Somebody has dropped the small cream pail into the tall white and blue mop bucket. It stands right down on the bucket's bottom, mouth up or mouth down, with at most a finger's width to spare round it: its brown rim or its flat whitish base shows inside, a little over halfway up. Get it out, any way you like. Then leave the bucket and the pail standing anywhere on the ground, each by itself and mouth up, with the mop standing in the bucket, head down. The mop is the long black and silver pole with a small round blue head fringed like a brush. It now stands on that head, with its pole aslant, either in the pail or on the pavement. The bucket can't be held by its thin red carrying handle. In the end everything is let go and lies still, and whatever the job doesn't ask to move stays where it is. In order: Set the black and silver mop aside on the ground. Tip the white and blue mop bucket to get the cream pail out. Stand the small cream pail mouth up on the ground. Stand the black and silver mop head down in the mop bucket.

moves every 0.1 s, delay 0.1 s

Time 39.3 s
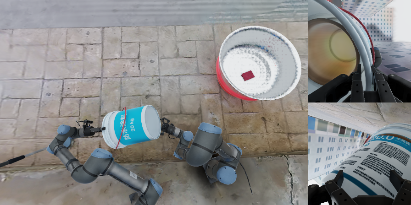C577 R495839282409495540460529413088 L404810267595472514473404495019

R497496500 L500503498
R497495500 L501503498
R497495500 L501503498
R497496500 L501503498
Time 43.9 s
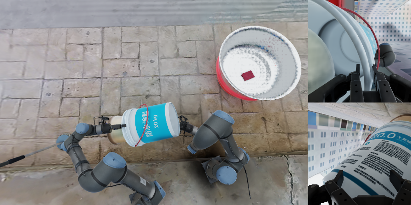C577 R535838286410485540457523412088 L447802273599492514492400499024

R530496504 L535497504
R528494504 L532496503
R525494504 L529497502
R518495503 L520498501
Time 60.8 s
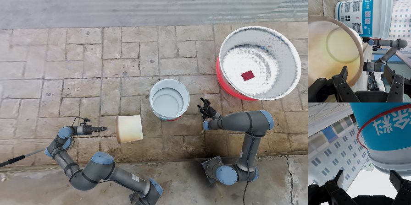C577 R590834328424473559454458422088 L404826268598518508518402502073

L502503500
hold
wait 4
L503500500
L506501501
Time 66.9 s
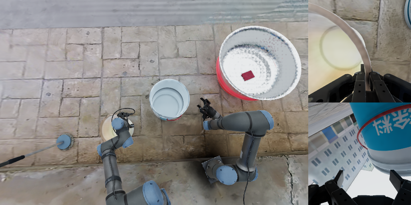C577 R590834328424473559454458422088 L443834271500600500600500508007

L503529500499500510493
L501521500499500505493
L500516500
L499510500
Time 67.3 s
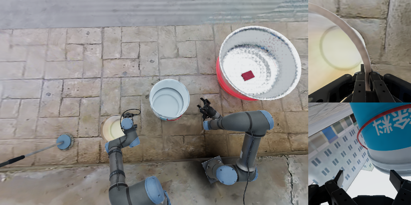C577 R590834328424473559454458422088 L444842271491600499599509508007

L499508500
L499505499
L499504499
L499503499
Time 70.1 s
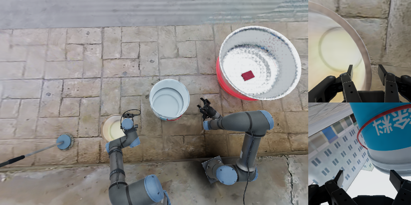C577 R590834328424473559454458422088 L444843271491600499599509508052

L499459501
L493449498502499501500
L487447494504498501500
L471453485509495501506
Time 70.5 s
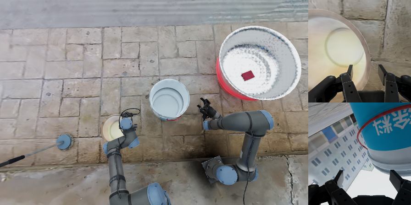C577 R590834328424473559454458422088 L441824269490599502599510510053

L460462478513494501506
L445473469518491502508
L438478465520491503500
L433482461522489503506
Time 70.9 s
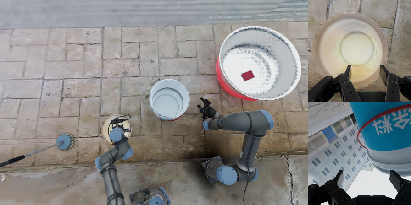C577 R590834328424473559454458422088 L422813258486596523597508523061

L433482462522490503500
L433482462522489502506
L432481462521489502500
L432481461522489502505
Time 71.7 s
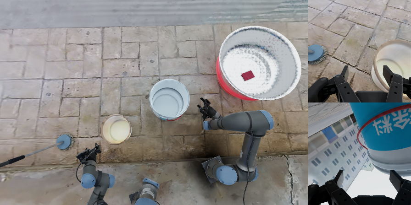C577 R590834328424473559454458422088 L375800232470571563588495548073

L433483460522489502500
L433483460522490502505
L433483460522490503500
L432482460522489503506
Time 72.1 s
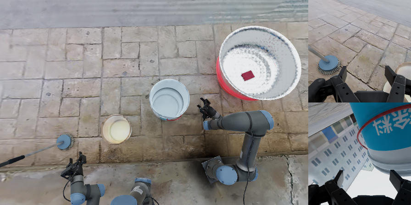C577 R590834328424473559454458422088 L351793218458550576581483556078

L432482460522489502500
L432482460522489502506
L432483459522489502500
L433484459522489502505
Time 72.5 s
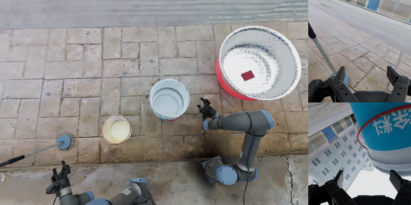C577 R590834328424473559454458422088 L326786203446526580573469560085

L433484459521490502500
L435485465518491502500
L437487470516492502500
L440490481511494501500
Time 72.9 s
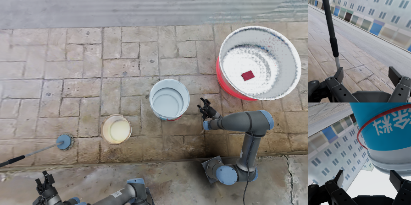C577 R590834328424473559454458422088 L302780190436505577568456559087

L442492487507496500500
L445494496
L447495500
L448496502
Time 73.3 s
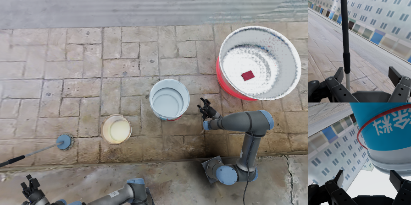C577 R590834328424473559454458422088 L282776188433500575566453559087

L447495502
L452496501
L458497501
L471500501
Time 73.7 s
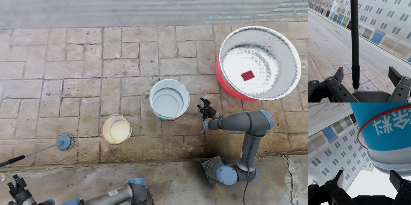C577 R590834328424473559454458422088 L264774188433500575566453559087

L479500501
L490502500
L495502500
L499503500
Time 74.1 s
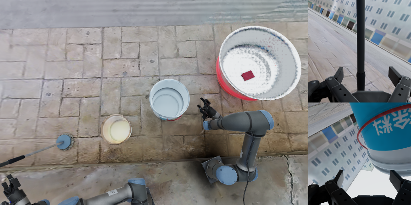C577 R590834328424473559454458422088 L259773188433500575566452559087

L499503500
L499502499
hold
hold
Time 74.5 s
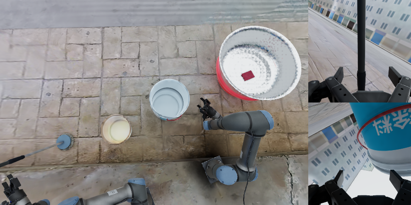C577 R590834328424473559454458422088 L259774189433501575565452559087

hold
L497500502
L495500505
L488500512
L484500517
L477500522
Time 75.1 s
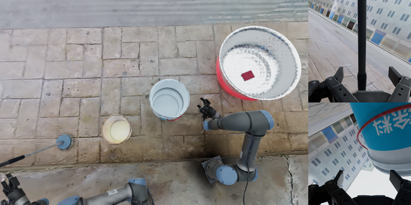C577 R590834328424473559454458422088 L255774192433500574565453559087

L475501524
L473501527
L473501527
L476501524
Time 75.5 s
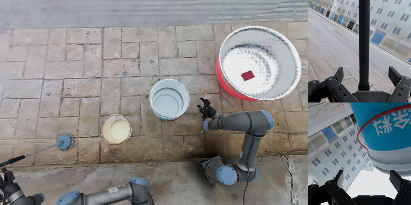C577 R590834328424473559454458422088 L246774201433500574565453559087

L479501521
L485501515
L489501512
L495501506500501500460
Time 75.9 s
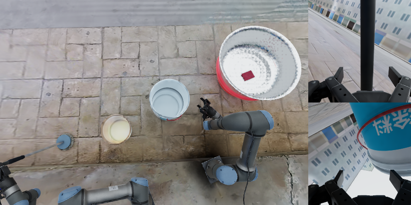C577 R590834328424473559454458422088 L239774207433501574565453559087

L499500503500501500460
L501500501500500500460
L500500500500500500460
L500499500500500500460
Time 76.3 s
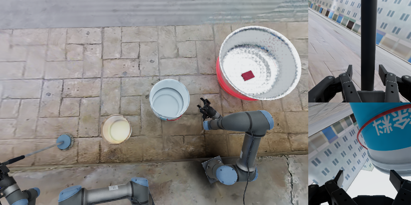C577 R590834328424473559454458422088 L239774207434500575566453559037

L501497501500500500460
L500501500500500500471
L500501500500500500474
L500500501500500500474
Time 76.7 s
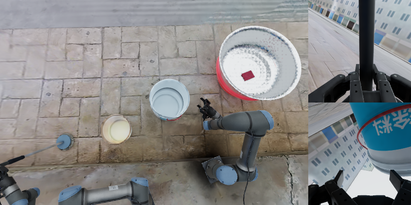C577 R590834328424473559454458422088 L239774208434500575566453558026

L500501500500500500474
hold
hold
hold
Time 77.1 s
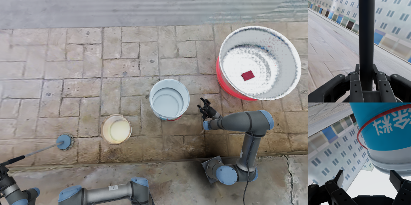C577 R590834328424473559454458422088 L239774207434500575566453558026

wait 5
L502498501
L504496503
L509490508498500502490
L513485512497500503490
L519476518496500505490
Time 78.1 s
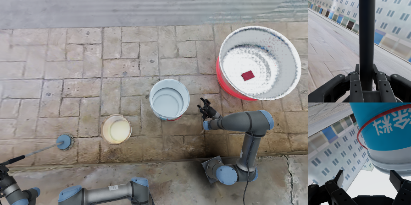C577 R590834328424473559454458422088 L242772210434501575567456560026

L523471520496500505490
L528462525495500507490
L531457527494500508490
L534453530493500509490
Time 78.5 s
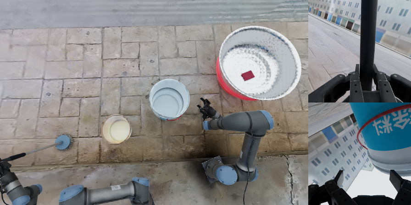C577 R590834328424473559454458422088 L250762218434501575570463562027

L536452530493500509490
L537451531493500509490
L538450531494500509490
L541451531494501508490
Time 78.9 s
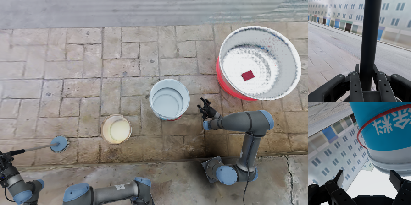C577 R590834328424473559454458422088 L263747229434501575573476564027

L544452531495501507490
L549454530496502506490
L553454529497503505490
L559456527498505504490
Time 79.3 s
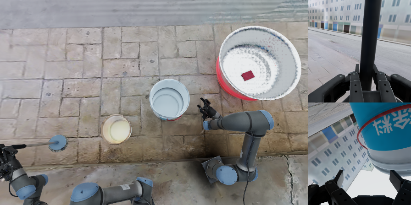C577 R590834328424473559454458422088 L280732240436501577576485564027

L562457526498505503490
L566458526499506502490
L568458525500507501490
L569459525501507501490
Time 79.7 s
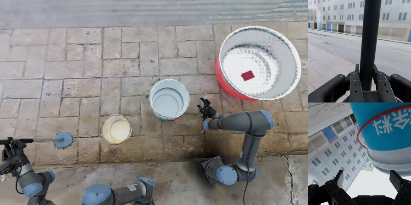C577 R590834328424473559454458422088 L302719250442501581580487558027

L569460525501507501490
L569460525500507501490
L569460524500507501490
L570460525500507502490
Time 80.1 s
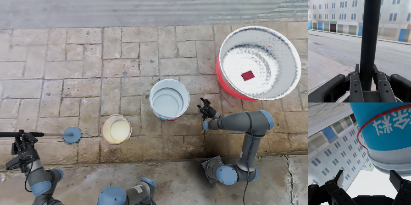C577 R590834328424473559454458422088 L327706259449501586585487550027

L570460525500506502490
L569460524500506501490
L569461524500506501490
L569461524501507501490
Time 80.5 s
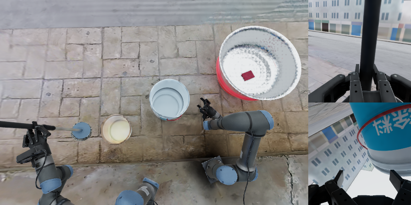C577 R590834328424473559454458422088 L351693269457501590589488543027

L569461524501507501490
L569461524501507501490
L569460524500507501490
L569459523500507501490
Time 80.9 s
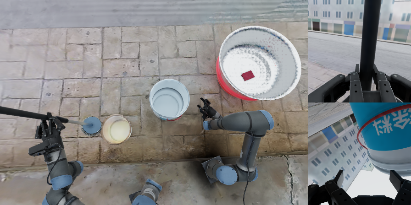C577 R590834328424473559454458422088 L376681278465501594593488535027

L569459523501506501490
L569460523501506502490
L570460523501506501490
L569460522501507501490
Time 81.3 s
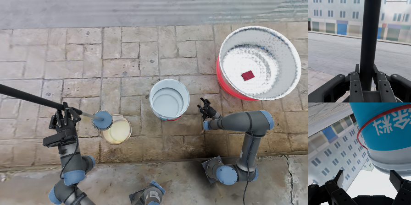C577 R590834328424473559454458422088 L400668288473501596595488527027

L570460522501507501490
L568463522501507501490
L569466522501506501490
L568473522501506501490
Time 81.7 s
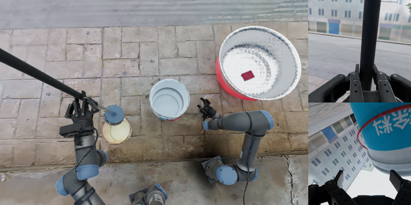C577 R590834328424473559454458422088 L425656297481501598598488519026

L567478523500506501490
L566485522500506501490
L566488522501505501490
L565493522501505500490
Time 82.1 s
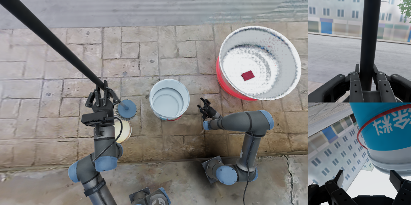C577 R590834328424473559454458422088 L449651306489501599599489511026

L565494522501505500490
L565496522501506500490
L565496522501505501490
L564495521501505501490
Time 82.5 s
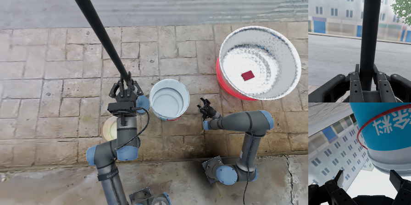C577 R590834328424473559454458422088 L473651315496501600599489504026

L565495521501505500490
L565496521501505500490
L565496522501505500490
L559496520501505501490
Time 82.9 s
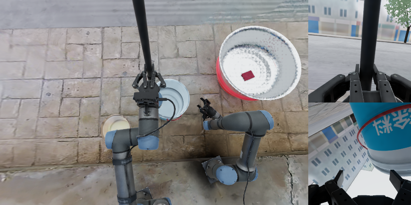C577 R590834328424473559454458422088 L497650324502501600599489498026

L554496518501505500490
L543496514501504500490
L537495511
L524495507500502500490
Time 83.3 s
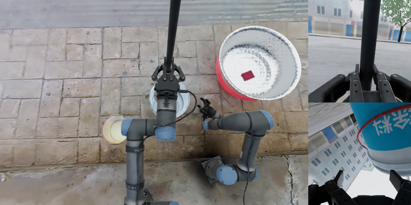C577 R590834328424473559454458422088 L515651331508501600599489493026

L519495504
L508496500
L504496498
L499495497
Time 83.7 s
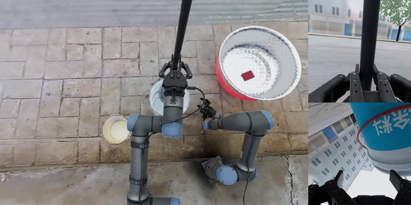C577 R590834328424473559454458422088 L519651332509502600599489492026

L499495497
L499494497
L499495497
L499496498
L500497498
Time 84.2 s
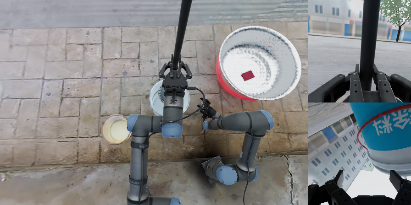C577 R590834328424473559454458422088 L519650331509501600599489492026

hold
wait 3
L500507500
L500515500
L500533500
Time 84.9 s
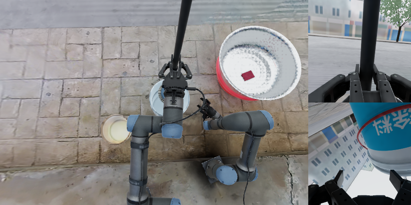C577 R590834328424473559454458422088 L518651331508500600599489492026

L501545501
L501560500
L501567500
L500573500
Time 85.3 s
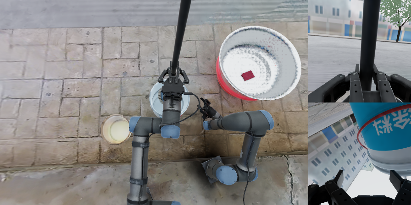C577 R590834328424473559454458422088 L519674331508500600599489492026

L500572500
L500573500
L501576502
L501577502500500499490
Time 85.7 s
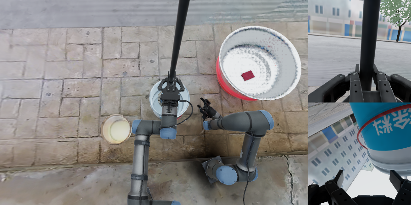C577 R590834328424473559454458422088 L519700331508500600599489492026

L501576502
L500576501
L500574501
L498568501499500499490
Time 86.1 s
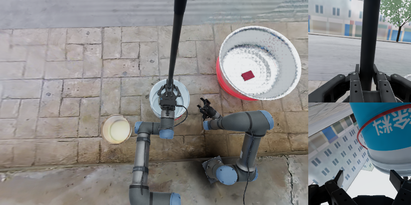C577 R590834328424473559454458422088 L519725331508499600599488492026

L497562502
L494550502499500498490
L491543502499500497490
L488535501499500496490
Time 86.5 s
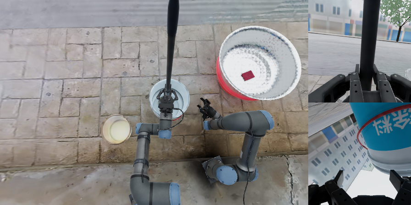C577 R590834328424473559454458422088 L516742331508499600599485492026

L486533501499500496490
L481528502499500496490
L476525503499500495490
L469521503498500494490
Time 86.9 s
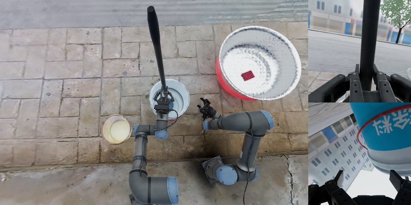C577 R590834328424473559454458422088 L511750332508499600598481492026

L466519503498500493490
L463518503498500493490
L464518504499500493490
L465519504499500493490
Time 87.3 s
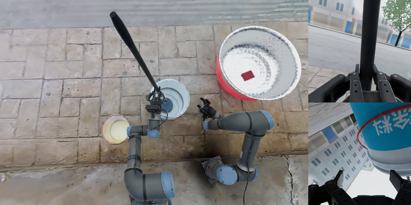C577 R590834328424473559454458422088 L498754333508499600596472492026

L466520504498500493490
L470520503498500493490
L474519502498500494490
L483515501499500496490
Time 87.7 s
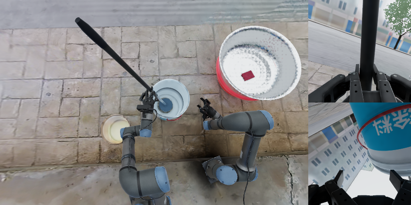C577 R590834328424473559454458422088 L487758334508499600593464492026

L488513501498500497490
L495510501
L497509501
L500508500
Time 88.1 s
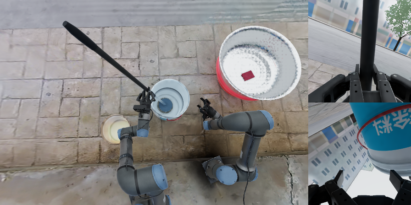C577 R590834328424473559454458422088 L483760334508499600592462492026

L500508500
L501507500
L501507501
L501507501
L501507501
L501507501
L501507501
L501507501
L501507501
L501507501
L501507501499501500540
L501507501499501500540
L501507501499500500540
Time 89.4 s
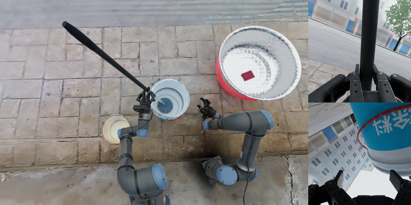C577 R590834328424473559454458422088 L484761334509499600592462492036

L500505500499500500540
L500503500499500500539
L500502500500500500527
L499500500500500500515
